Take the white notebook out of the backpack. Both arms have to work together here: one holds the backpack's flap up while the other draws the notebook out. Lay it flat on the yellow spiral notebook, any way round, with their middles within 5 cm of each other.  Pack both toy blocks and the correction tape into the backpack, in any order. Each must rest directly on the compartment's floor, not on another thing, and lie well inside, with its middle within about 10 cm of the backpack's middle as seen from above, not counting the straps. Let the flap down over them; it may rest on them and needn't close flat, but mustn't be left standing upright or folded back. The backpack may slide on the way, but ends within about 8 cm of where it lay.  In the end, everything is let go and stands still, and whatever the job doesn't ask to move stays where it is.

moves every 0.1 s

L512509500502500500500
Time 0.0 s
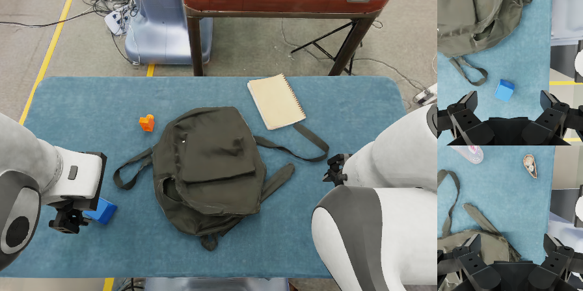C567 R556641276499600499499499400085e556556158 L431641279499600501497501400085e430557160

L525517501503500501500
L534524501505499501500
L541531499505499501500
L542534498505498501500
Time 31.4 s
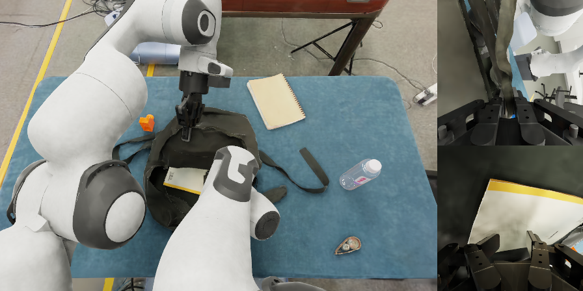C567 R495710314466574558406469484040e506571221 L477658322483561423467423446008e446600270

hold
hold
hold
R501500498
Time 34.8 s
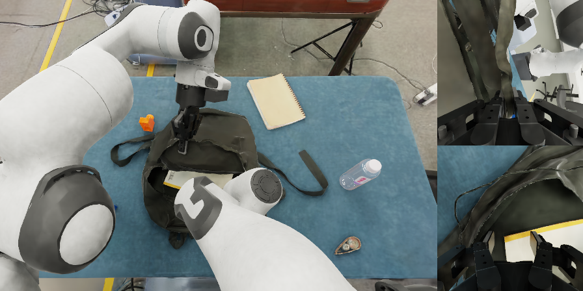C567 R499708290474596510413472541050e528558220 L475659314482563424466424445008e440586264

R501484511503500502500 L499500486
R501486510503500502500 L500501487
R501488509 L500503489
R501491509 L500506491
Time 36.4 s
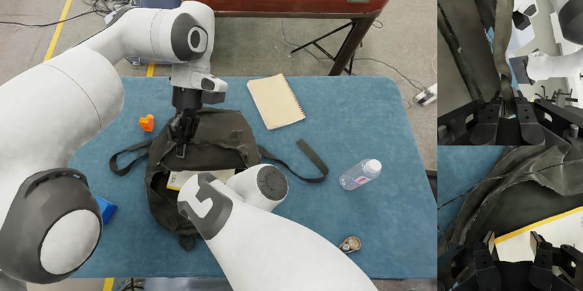C567 R500703293472595512414469540050e531556219 L474658311485562423467423445008e437582262

R499502500 L503506499
R499502500 L503506499
R499502500 L503506499
R499502500 L504506499
R499502500 L504506500
R499502500 L504506500
R502506501499497499500 L504506500
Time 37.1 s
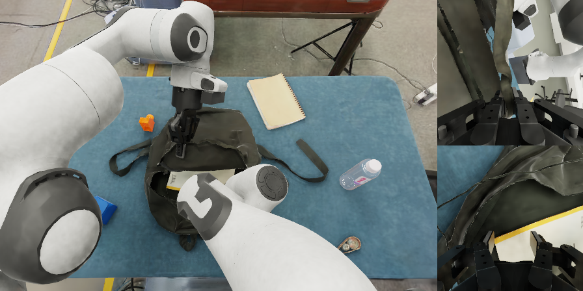C567 R500703293472595513413470540050e531556219 L474658311485562423468423445008e437582262

R505509503499494500500 L504506500
R507512504499492500500 L504506500
R507513505499492500500 L504505499
R504512503498495501500 L503504499
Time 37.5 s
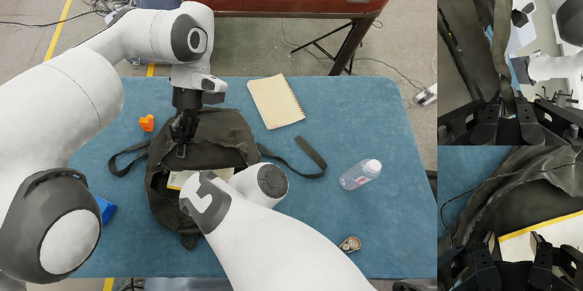C567 R502705294474596512410471533050e530557221 L474658311485563424469424443008e437582262

R501512502497497502500 L503503498498503501491
R499512500497499503500 L502503497498503500491
R498512499497499503500 L502502497498504500491
R497512498497500503500 L502501497498504500491
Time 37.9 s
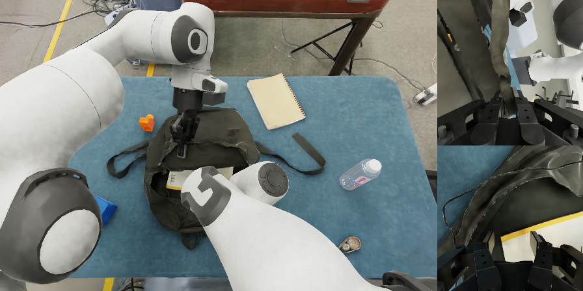C567 R503707295474596513409471531050e528559222 L475659311485563424470424443008e437582262

R497513497496500503500 L501500498497504500491
R496513497496500503500 L501500498497504500491
R497512496496500503500 L501499498497504500491
R498510496496501503500 L501499498497504499491
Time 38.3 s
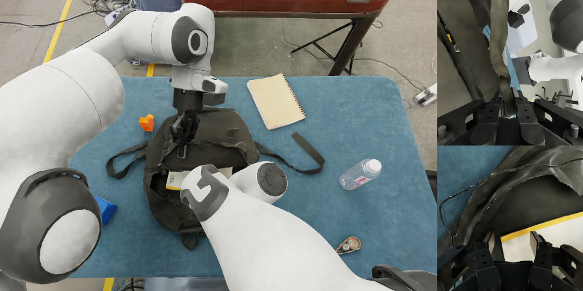C567 R502708296474596512409471530050e527560224 L475659311485563424470424443009e437582262

R499509495496501503500 L502499498498504499491
R499508495496501503500 L502499498498504499491
R499507494496501503500 L502499498498504499491
R499507494496501503500 L501499499498504499491
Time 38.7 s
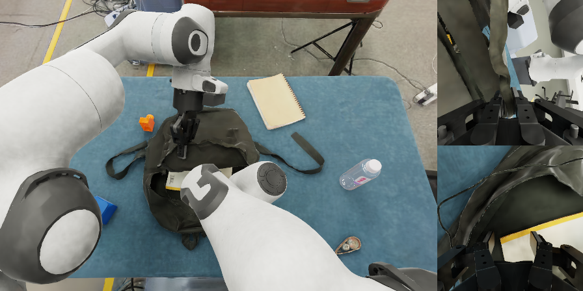C567 R502709296473595512410470531050e526560224 L475660311485563424470424443009e437582262

R500506495497501502500 L501498499498504499491
R501505496 L501498499498504499491
R502505496 L501498499498504499491
R503504496 L501498499498504499491
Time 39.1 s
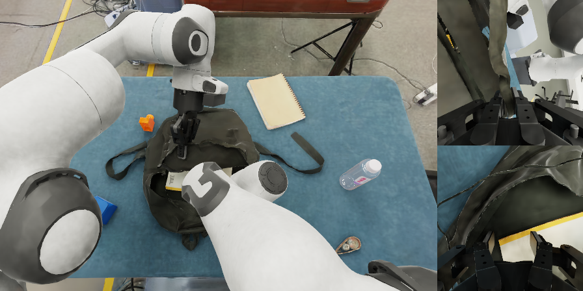C567 R501709295471595511410469531050e526560224 L475660311485563424470424443009e437582262

R503504496 L501498499498504499491
R503504496 L501498499498504499491
R503504496 L501498499498504499491
R503504496 L501498499498503500491
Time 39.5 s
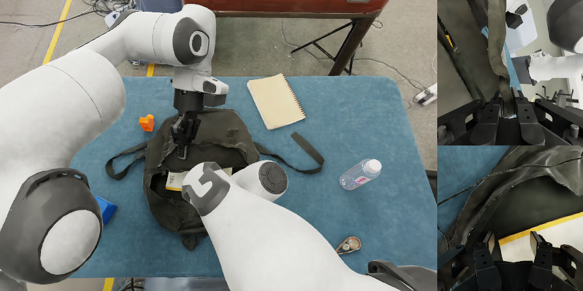C567 R501710295471595510410469531050e526560224 L475660311485563424469424443009e438582262

R503504497 L501498499498503500491
R503504497 L501498499498502500491
R503504497 L501498499498502500491
R503504497 L500497500
R503504497 L500498500
R502502497 L500498500
R500501498 L500498500
R499501499 L500498500
R497501500 L500498500
R495501501 L500498500
R494501502 L500498500
R492501503 L500498500
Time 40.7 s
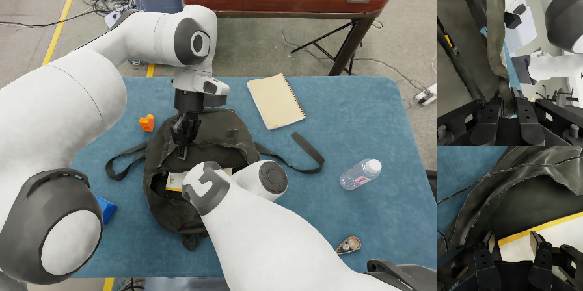C567 R501710295471595510410469532050e526560225 L475660311484563424468424444009e438582262

R491501504 L500498500
R490500504 L500498500
R489499505 L501498500
R489498506500500500500 L501498500
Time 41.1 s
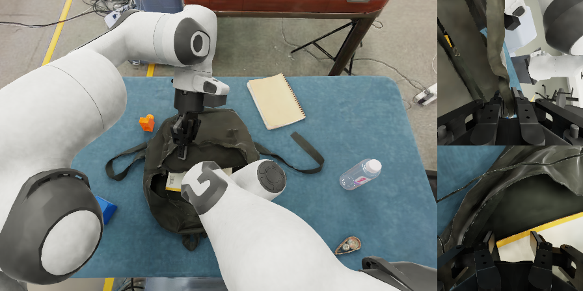C567 R500710296471595510410469532050e525561225 L475660311484563424468424444009e438582262

R488497506 L501498500
R487495507501499501500 L501498500
R486493507 L501498500
R485491508501500502500 L501498500
R485489508 L502498500
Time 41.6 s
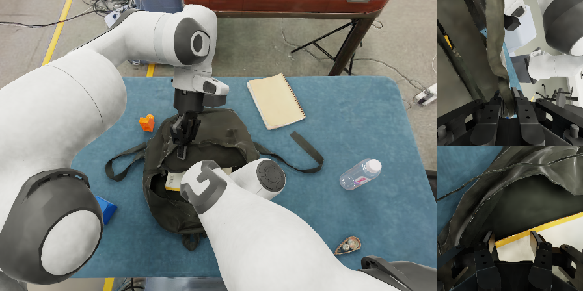C567 R499710296470595509411469532050e525561225 L475660311484563424468424444009e438582262

R487490508 L502498500
R488490507 L502499500
R489491507 L502499500
R489491507 L502499500
R489491507 L503499500
R489491506 L503499500
R489491506 L503500500
R490491506 L503500500
R490491506 L503500500
R490491506 L503500500
R490491506 L503500500
R490491506 L503500500
R490491506 L503500500
R490491506 L503500500
R490488506503500504500 L503500500
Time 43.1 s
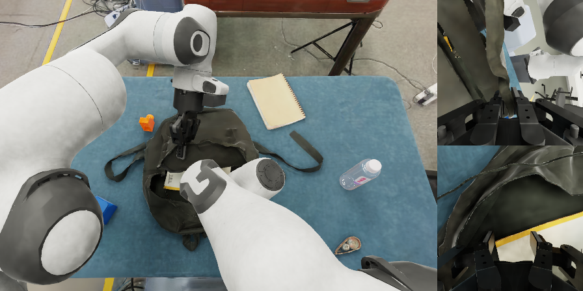C567 R498710296469595509411468532050e525561225 L474659311483563424468423444009e438582262

R489484507504500508500 L503500500
R490481507506500511500 L503500500
R493479506506499512500 L503500500
R495476504506500513500 L503500501
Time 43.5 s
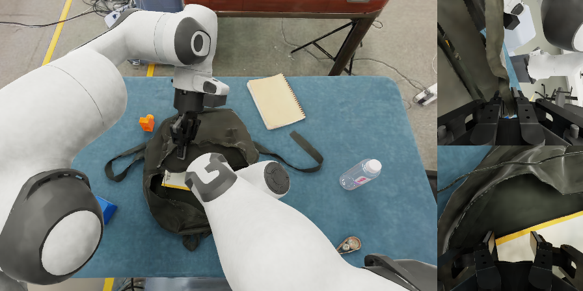C567 R497709297462592512414460531050e526561226 L475659310483562424468423444009e438582262

R495473504506500515500 L502500501
R494471503507501516500 L502500501
R494469502507501517500 L502500501
R495468500507500517500 L502500502
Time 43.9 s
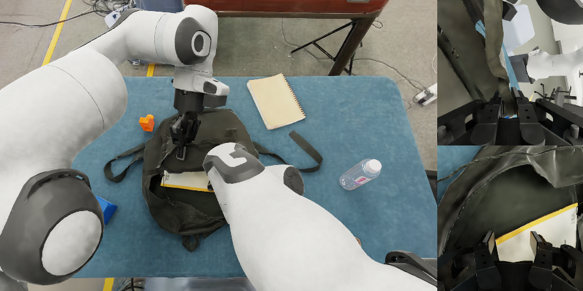C567 R497707299451586517419448529050e529560227 L474659310482562423468423445010e438582262

R494468498507500517500 L503501503
R493469495507500517500 L503501504
R492471492506500517500 L504502504
R490474489505499517500 L505502505
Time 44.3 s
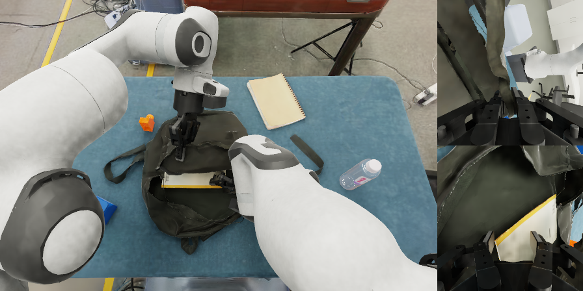C567 R497702302439576522428435526050e534559227 L474659309482560422467422447010e438583262

R490476486505498517500 L505501506
R490478486505498516500 L504501506
R489478485505498516500 L504501506
R487479484504498516500 L504501505
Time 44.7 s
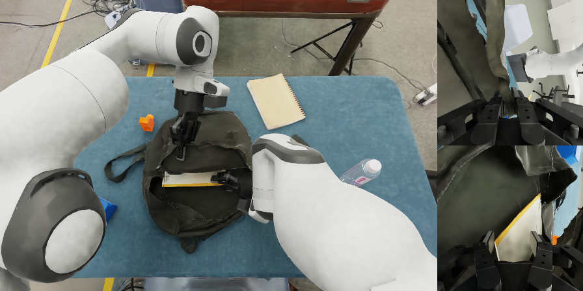C567 R498699303429566526438425521050e537558228 L474659310482561423467422447009e438583262

R485481483504497516500 L504501504
R483482484503496516500 L503501503
R481484485503496515500 L503502502
R481488486502496514500 L503502501
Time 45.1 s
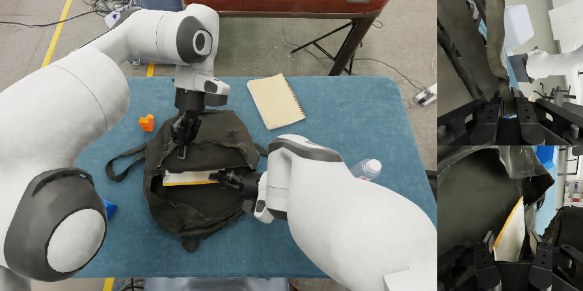C567 R495694304420553527449415515050e538558229 L475659310482561423467423446009e439583262

R484492486502496512500 L501502501
R487495486501496509500
R491498486499497505500
R493499487498498503500
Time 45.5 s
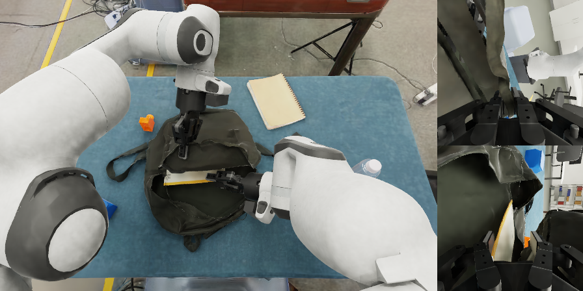C567 R493693304415545527456411512050e538560231 L476659311483562423468423445009e439584262

R493499487 L498500500
R494499487 L498500500
R494500486 L498500500
R495500487 L498500500
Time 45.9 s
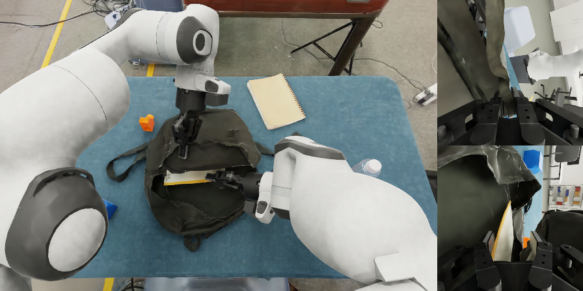C567 R493693303414544526457410512050e538560232 L476659311483562423468423445009e439584262

R495500487 L498500499
R496500489 L498500499
R498499493 L498500499
R501498497
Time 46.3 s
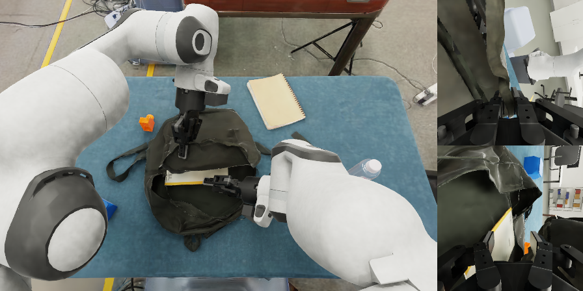C567 R491694300414544524457410512050e537560231 L475659311484562423468423445009e439584262

R502497499
R502496500
R501496500
R500497500
